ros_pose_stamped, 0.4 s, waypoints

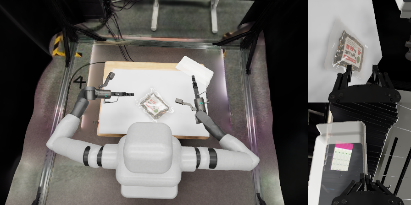R 484 -252 277, 96 20 19, -23 25 94, 3. L 403 136 151, 16 -87 -47, -25 -49 83, 43. Camera -26 -10 1309, 31 -1 -95, 2 -100 1
right_pose: {position: {x: 0.4838, y: -0.2521, z: 0.2766}, orientation: {x: 0.324, y: 0.550, z: 0.518, w: 0.570}}
right_gripper: {position: 0.0026}
left_pose: {position: {x: 0.4031, y: 0.1356, z: 0.1509}, orientation: {x: 0.854, y: -0.070, z: 0.134, w: 0.498}}
left_gripper: {position: 0.0427}

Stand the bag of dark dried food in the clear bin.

right_pose: {position: {x: 0.4856, y: -0.2481, z: 0.2865}, orientation: {x: 0.223, y: 0.525, z: 0.472, w: 0.672}}
right_gripper: {position: 0.0000}
left_pose: {position: {x: 0.3953, y: 0.1639, z: 0.1279}, orientation: {x: 0.844, y: -0.012, z: 0.089, w: 0.529}}
left_gripper: {position: 0.0440}
